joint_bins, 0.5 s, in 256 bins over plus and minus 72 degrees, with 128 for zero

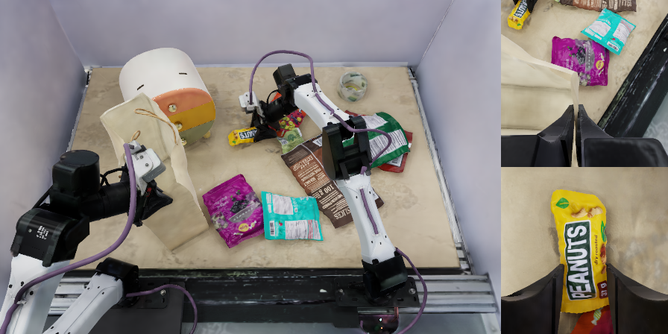R joints 20 153 135 -57 -50 -76, 478 -10 23, -13 77 -62, 98 20 5, 42. L joints -17 36 58 -58 34 18, 142 173 282, 47 -73 -49, -82 -57 7, 2. Camera -171 0 972, 48 0 -87, -1 -100 0

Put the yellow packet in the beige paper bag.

128 129 134 123 128 128 106 128 129 130 127 128 129 0
